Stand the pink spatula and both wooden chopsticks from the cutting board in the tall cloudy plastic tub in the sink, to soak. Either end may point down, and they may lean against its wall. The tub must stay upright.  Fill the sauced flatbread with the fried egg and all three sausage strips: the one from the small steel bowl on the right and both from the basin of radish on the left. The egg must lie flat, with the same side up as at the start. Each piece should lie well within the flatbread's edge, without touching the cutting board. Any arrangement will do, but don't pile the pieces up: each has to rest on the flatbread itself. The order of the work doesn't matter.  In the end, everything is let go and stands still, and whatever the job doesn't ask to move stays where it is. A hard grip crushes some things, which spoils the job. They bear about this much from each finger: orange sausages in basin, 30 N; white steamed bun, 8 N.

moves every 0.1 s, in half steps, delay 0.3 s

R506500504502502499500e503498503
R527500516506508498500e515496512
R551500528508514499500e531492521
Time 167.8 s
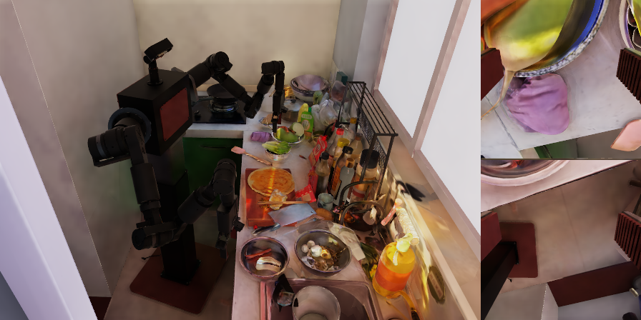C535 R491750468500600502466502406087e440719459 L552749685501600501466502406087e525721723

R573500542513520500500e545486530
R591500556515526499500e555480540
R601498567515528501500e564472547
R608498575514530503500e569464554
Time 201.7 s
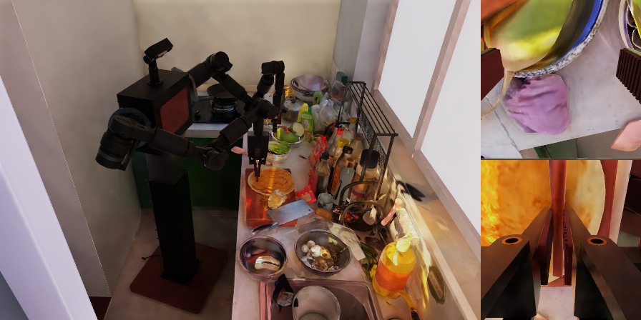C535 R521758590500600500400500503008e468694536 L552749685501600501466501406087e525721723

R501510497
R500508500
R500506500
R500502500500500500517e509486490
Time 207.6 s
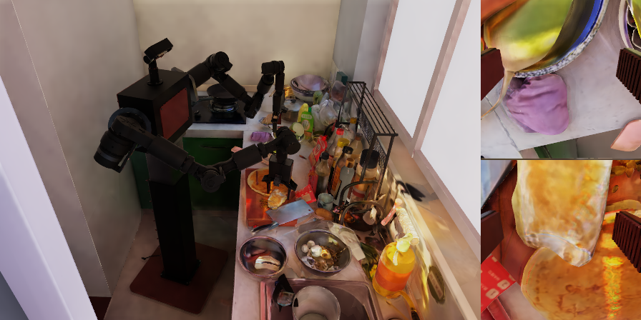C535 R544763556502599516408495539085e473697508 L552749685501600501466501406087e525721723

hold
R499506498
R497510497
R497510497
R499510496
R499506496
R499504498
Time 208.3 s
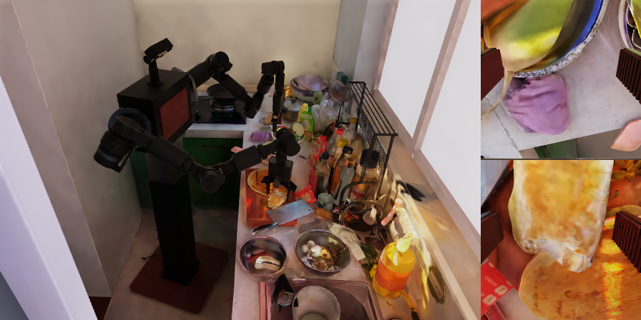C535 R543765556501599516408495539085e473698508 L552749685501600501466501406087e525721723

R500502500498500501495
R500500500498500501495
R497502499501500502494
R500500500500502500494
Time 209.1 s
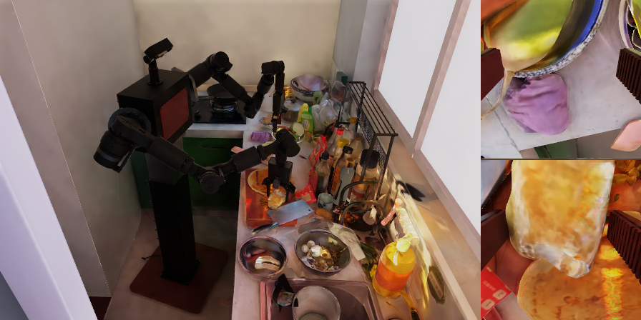C535 R543765556502599516408495539075e473698508 L552749685501600501466501406087e525721723

R500500500500500500494
R499502498500500500494
R501502497500500500494
R502502499500500500495
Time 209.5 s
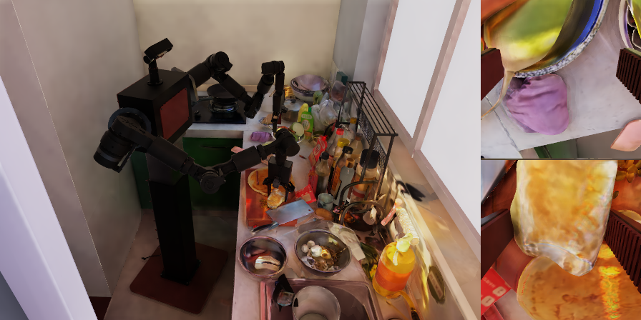C535 R543765556502599516408495539071e473698508 L552749685501600501466501406087e525721723

R500502500500502500507
R499498498
R499494498
R500490500
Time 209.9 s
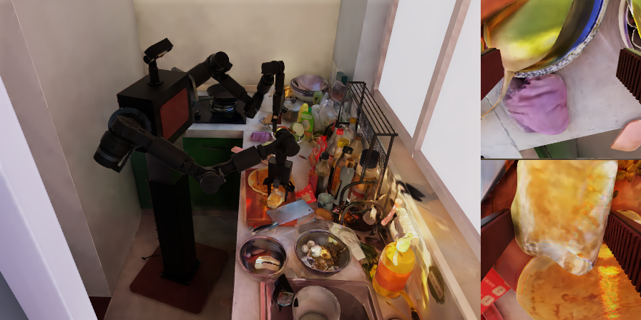C535 R543765556502599516408495539070e473698508 L552749685501600501466501406087e525721723

R500484500
R500474506500496500500
R499466515500492500500
R500460534499484498500
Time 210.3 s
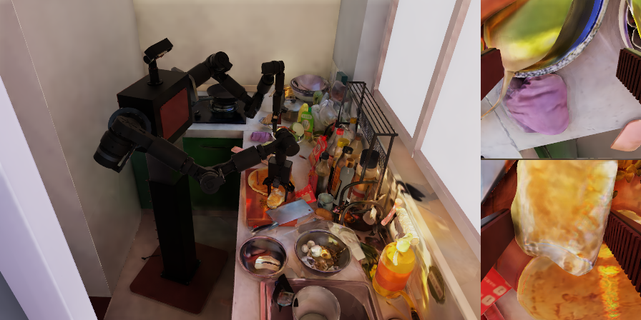C535 R543764556501599516408495539070e473697508 L552749685501600501466501406087e525721723

R499454549501478497500
R499452556501476497500
R499456556501474496500
R499466543501480496500
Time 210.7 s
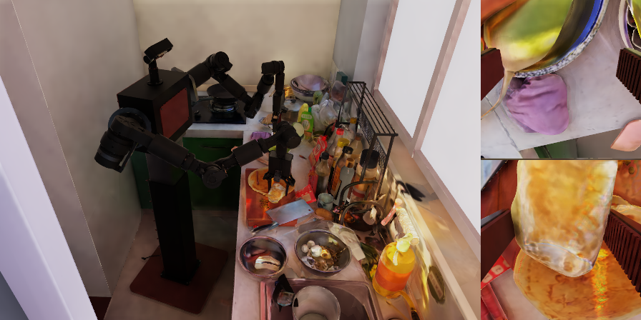C535 R543756561501599516404497529070e475692512 L552749685501600501466501406087e525721723

R498478529499488498500
R498490513
R499496504
hold
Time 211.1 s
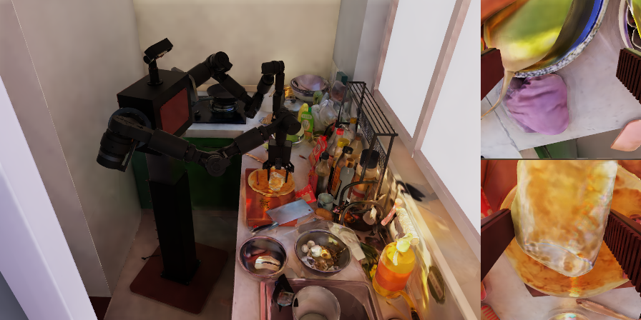C535 R543750569501599516401499515070e477686517 L552749685501600501466501406087e525721723

hold
R500506511
R499512520500498500500
R498512524502496499500
R498512524
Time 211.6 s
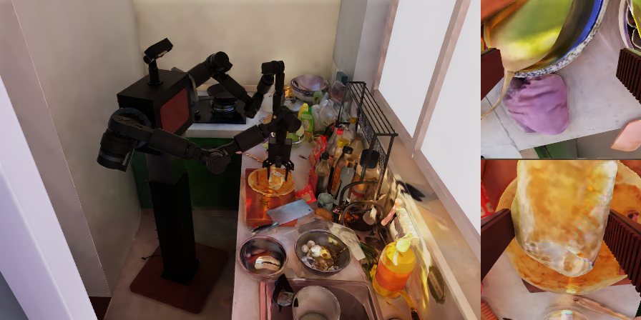C535 R543749571501599516401499514070e477685518 L552749685501600501466501406087e525721723

R498514524500496500500
R498514524
R498512524500496500500
R498512524
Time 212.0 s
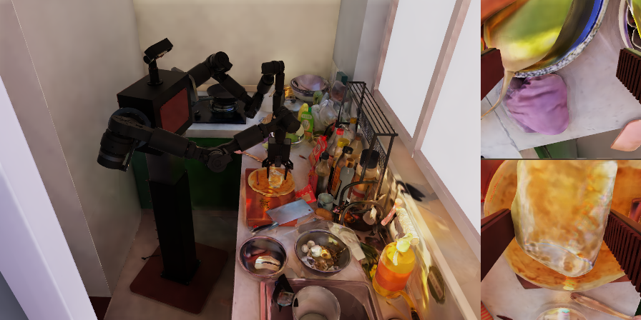C535 R543752576501599517401499511070e476685521 L552749685501600501466501406087e525721723

R498514524500496500500
R498514524
R498512524500496500500
R498512524
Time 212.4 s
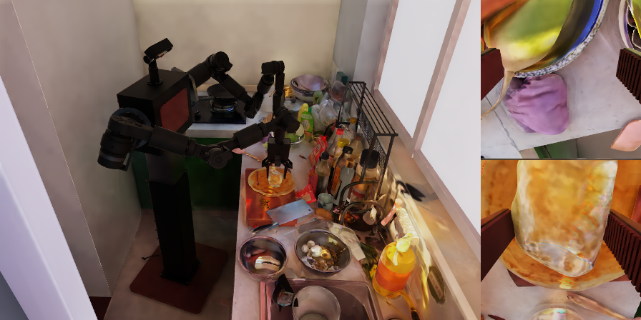C535 R543754581500599517400499508070e476684525 L552749685501600501466501406087e525721723

R498512524500498500500
R498512524502496499500
R498514524
R497516522500498500500
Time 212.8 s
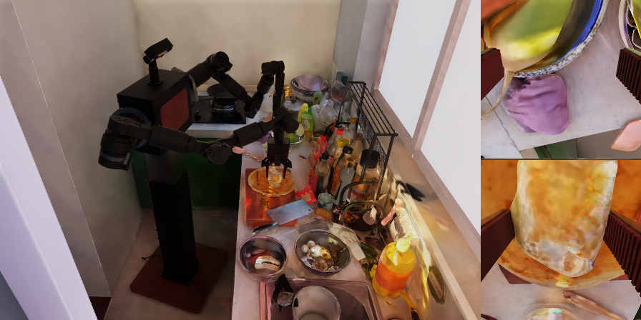C535 R542757586500599517400499505070e475682529 L552749685501600501466501406087e525721723

R497518514
R499520509e501492502
R499518503e501494497
R499516498
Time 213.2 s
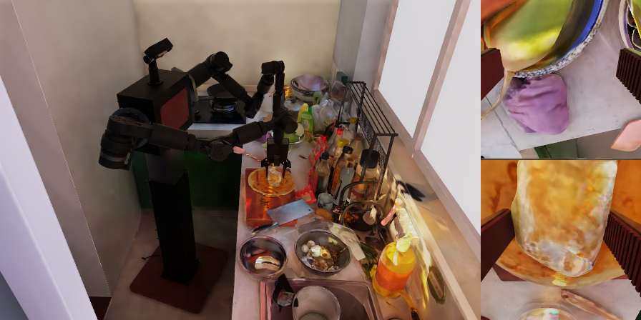C535 R542760590500599517400500503070e475681532 L552749685501600501466501406087e525721723

R500510500
R500506500
R500502500500498500516
R500500500500498500516
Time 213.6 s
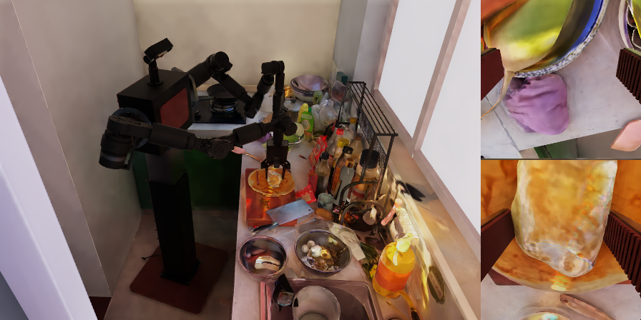C535 R542763591501598517400500503070e475680532 L552749685501600501466501406087e525721723

R499474492503500501513
R497448486503498501505
R496438461506494500500
R496436442513490500500
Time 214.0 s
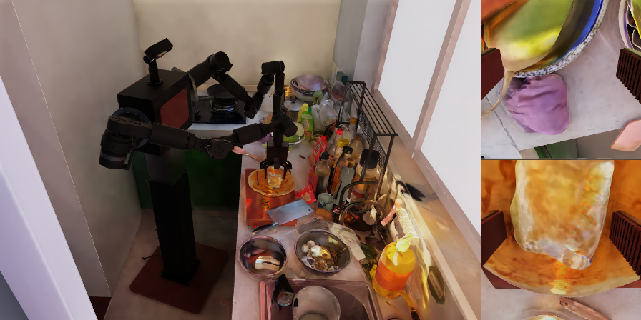C535 R542764590500599517400499502083e475681531 L552749685501600501466501406087e525721723

R497442422517488500500
R496446412518488502500
R496446408516490503500e504506407
R494444413518490502500
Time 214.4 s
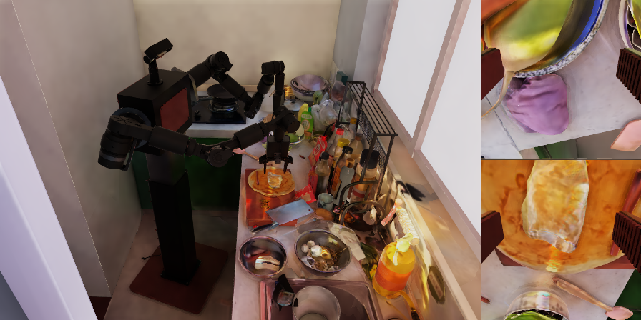C535 R541749580498597525400499495085e477683518 L552749685501600501466501406087e525721723

R493444411518488502500
R494446408518488502500
R494448415518490502500
R495450417516490503500
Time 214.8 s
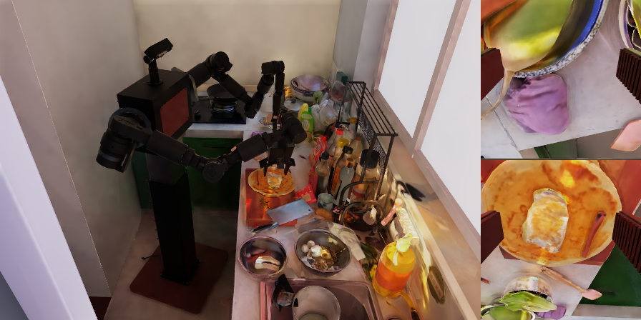C535 R539739565493593536401498486085e478685503 L552749685501600501466501406087e525721723

R496462442511492500500
R498474460507498502500
R500486483
R501496496
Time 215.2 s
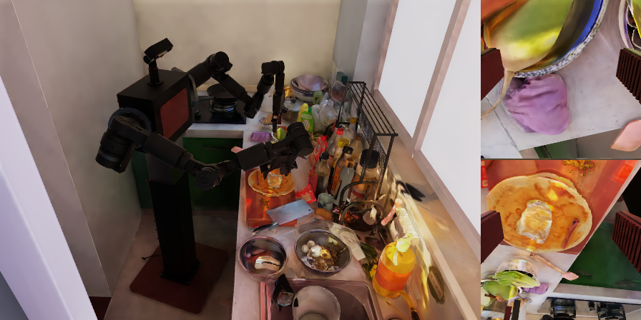C535 R537728546488588547403499477085e477682490 L552749685501600501466501406087e525721723

hold
hold
L500488500497516499500
L500478500494532496500
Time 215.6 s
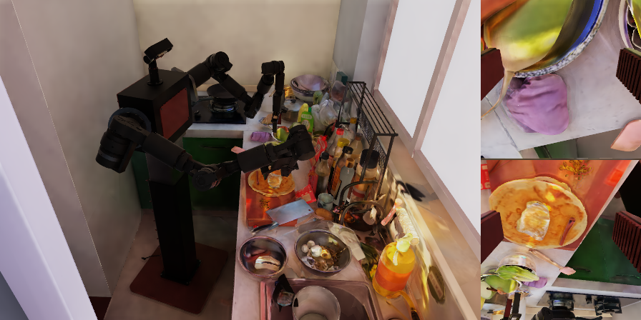C535 R537726544488587548403499476085e477681488 L552749685501600501466501406087e525721724

L504476501492534495500e510466556
L507476502492534495500e510456569
L512476509494534496500
L515480507494534496500
L519482506492534496500e501468549
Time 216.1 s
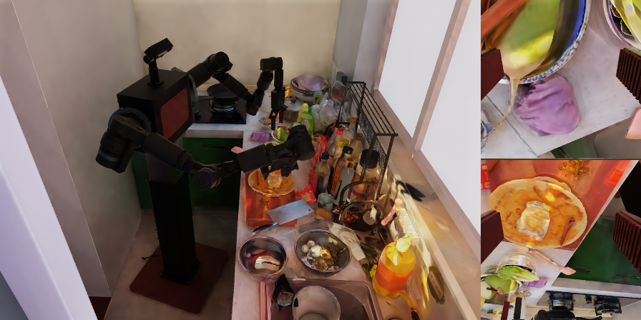C535 R537726544488587548403499476085e477681488 L552745684503600496446498416087e526717729

L519482506492534496500e500466551
L521480510494532496500
L519482506492532495500
L518482504492534495500
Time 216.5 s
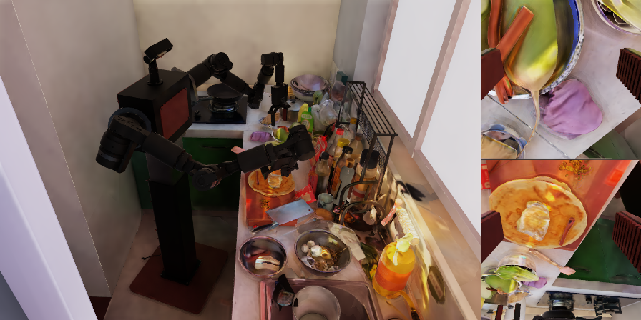C535 R537726544488587548403499476085e477681488 L555741685504599489425496434087e527711739

L517482506492534496500
L519482506492534496500
L518482504492532496500
L518480504492532496500
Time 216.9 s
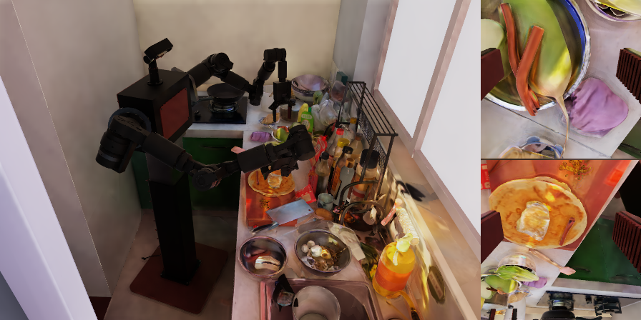C535 R537726544488587548403499476085e477681488 L560737686504598482408497461087e527708744

L518480504492534496500
L518482504494532496500
L518484504494530496500
L513488502495522498500
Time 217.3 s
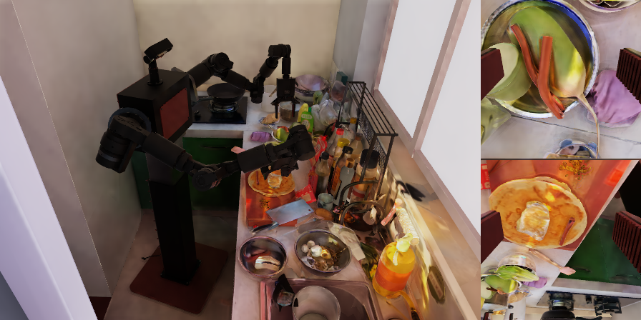C535 R537726544488587548403499476085e477681488 L563733687501597476401498487087e527705746

L509490501496512499500
L504494501497506499500
hold
hold
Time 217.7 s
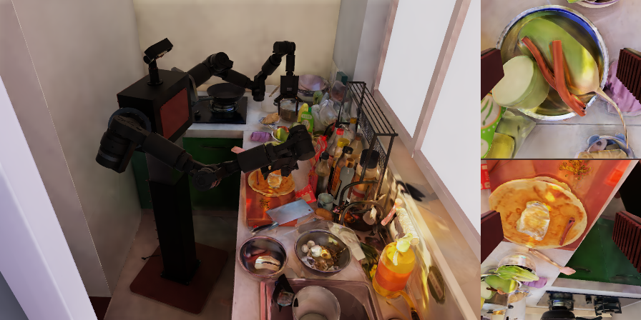C535 R537726544488587548403499476085e477681488 L566731688499596473400500503087e528703746

hold
L500506500500498500495
L500514500500498500495
L500516500500498500492
L499516498501496502492
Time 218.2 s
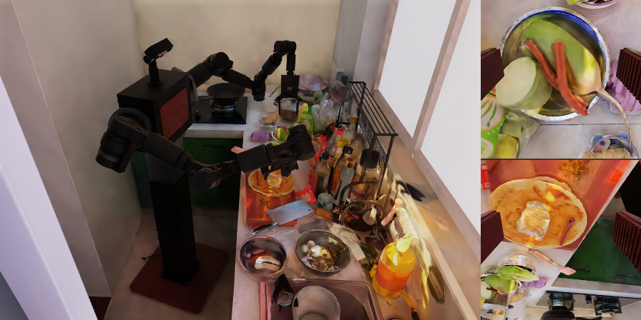C535 R537726544488587548403499476085e477681488 L567730688499596472400501504086e528703746

L499516498501496502492
L499514498500498500492
L498516501500498500492
L500516500500496500492
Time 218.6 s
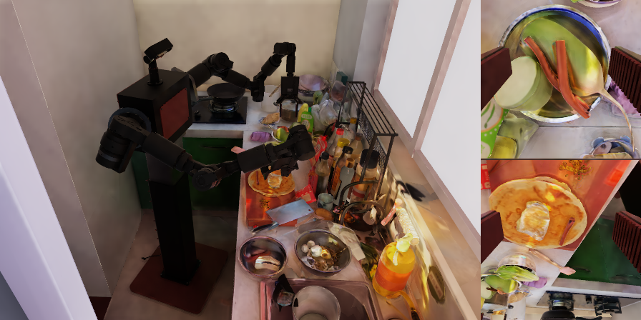C535 R537726544488587548403499476085e477681488 L567733688500596472400500502075e527705747

L499514498500496500492
L499514498500496500492
L499516498500496500492
L500516500500496500492
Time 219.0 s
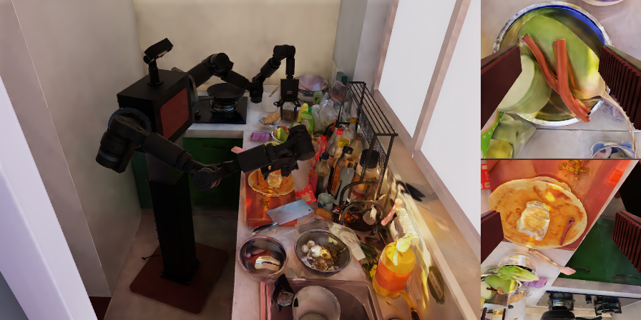C535 R537726544488587548403499476085e477681488 L567736688500596472400500500063e525707747

L500516500500496500492
L499516498501498502492
L499516498501498502492
L499516498500498500492
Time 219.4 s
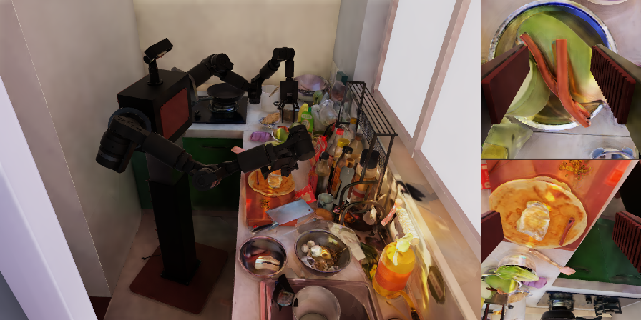C535 R537726544488587548403499476085e477681488 L567739688501596472400501498050e523709747

L497512499500498500492
L499510496500498500492
L501512496500500500492
L499514498500500500494
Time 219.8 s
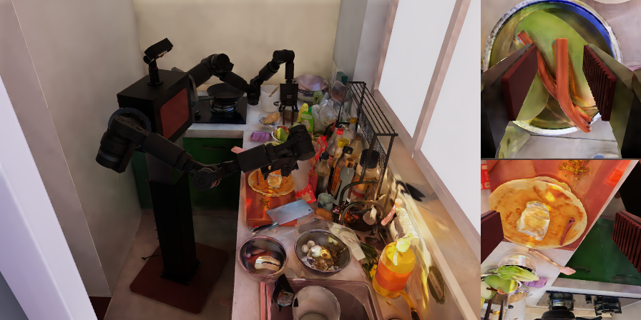C535 R537726544488587548403499476085e477681488 L567742687501596472400500496035e522710747

L499512498
L499506498
L499506498
L499508498
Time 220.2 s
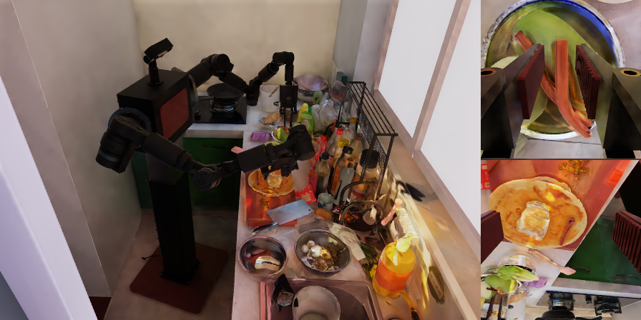C535 R537726544488587548403499476085e477681488 L567745687502596472400500495026e521712747

L499508498
L499508498
L499508498
L499506498
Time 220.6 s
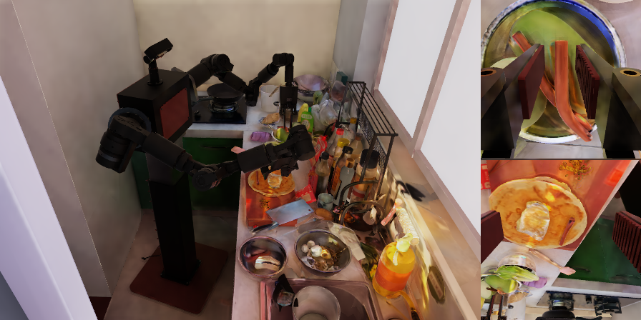C535 R537726544488587548403499476085e477681488 L567746686502596472400500495026e520712747

L499506498
L500506500
L499504498
L499504498
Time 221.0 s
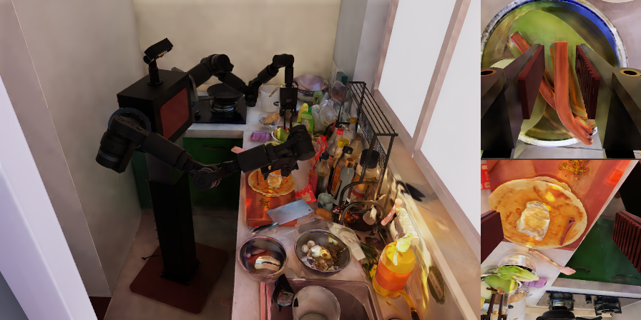C535 R537726544488587548403499476085e477681488 L567747686502596472400500495026e520713747

L499506498
L499506498
L499504498
L500504500
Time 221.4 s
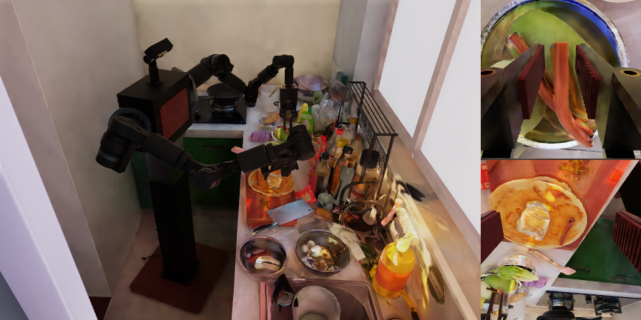C535 R537726544488587548403499476085e477681488 L567748686502596472400500495026e519713747

L500504500
L499504498
L501504497
L500504500
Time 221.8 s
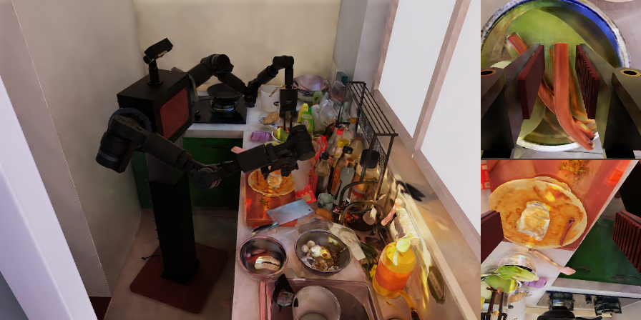C535 R537726544488587548403499476085e477681488 L567749685502596472400500495026e519714747

hold
hold
hold
hold
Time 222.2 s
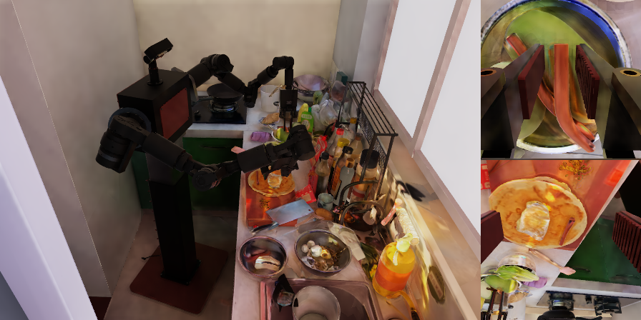C535 R537726544488587548403499476085e477681488 L567749685502596472400500495026e518714747

L499504496
L499508496
L497508499
L497504499
L497502499502502499495
L500502500502500499495
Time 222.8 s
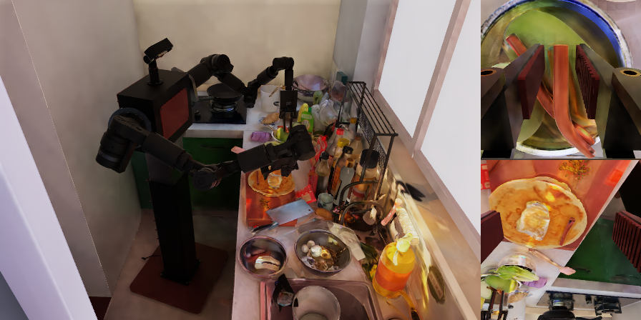C535 R537726544488587548403499476085e477681488 L567750685502596472400500495026e518714747

L500500500500500500492
L500500500500500500492
L500500500500500500492
L500500500500500500494
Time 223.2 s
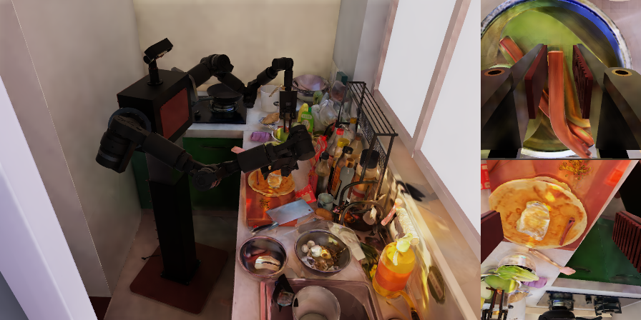C535 R537726544488587548403499476085e477681488 L566751684502596472400501496020e518715747

hold
hold
hold
hold
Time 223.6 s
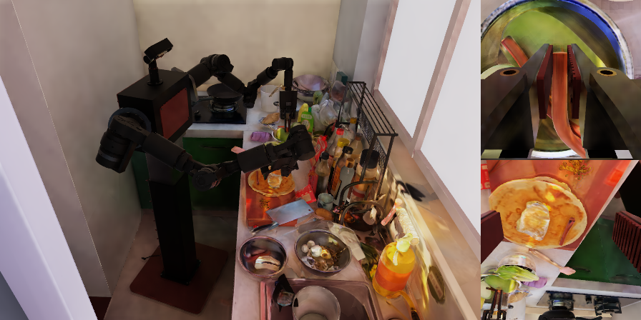C535 R537726544488587548403499476085e477681488 L567751684502596472400501496011e518715747

hold
L500476500
L500450500
L500426489502504499500
L501414478505506496500
L500416453511514494500
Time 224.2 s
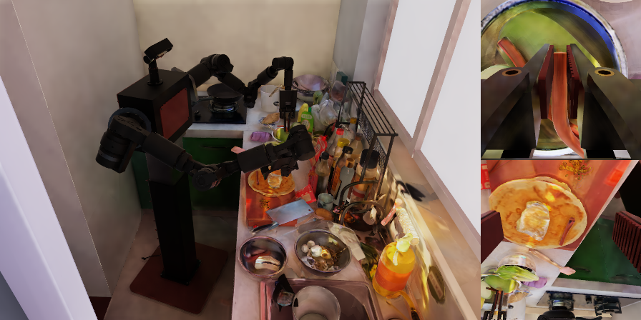C535 R537726544488587548403499476085e477681488 L566748684501596473400500496010e520713746

L497422433516522492500
L495428421520526491500
L496428412519526489500
L496428414517526489500
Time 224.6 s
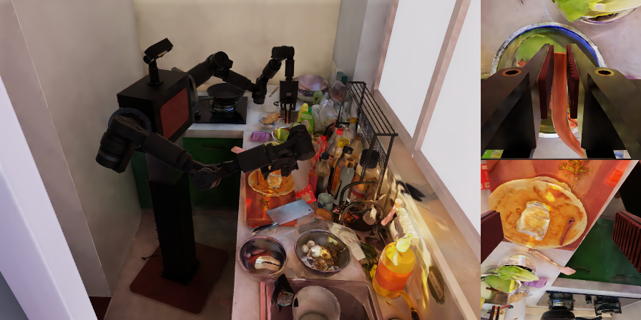C535 R537726544488587548403499476085e477681488 L565732678501598478400502503010e533703738

L493436417518526491500e547418400
L496450436512518493500e529428434
L497466463509510495500
L498482484503504497500
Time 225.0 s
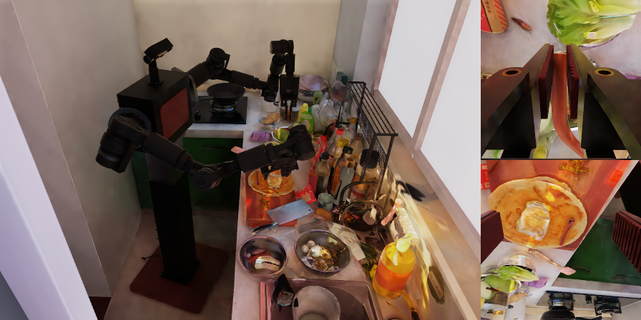C535 R537726544488587548403499476085e477681488 L563718662505600493403506521010e546690717

L500494494
hold
hold
L499506485501500502500e500500489
